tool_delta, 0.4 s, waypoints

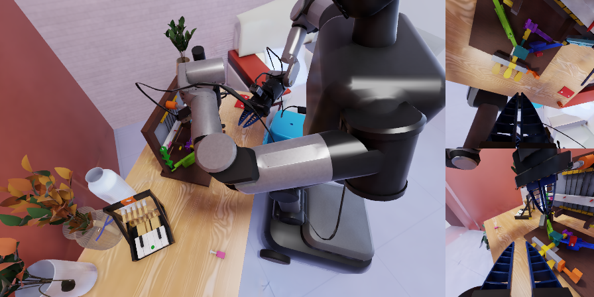R 79 580 515, -63 21 -75, -72 21 67, 21. L -42 566 495, 6 98 19, -26 -17 95, 5. Camera 796, -1 83 56, 100 1 0

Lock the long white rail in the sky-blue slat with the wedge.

R500500500500500500501 L486481505509486482495
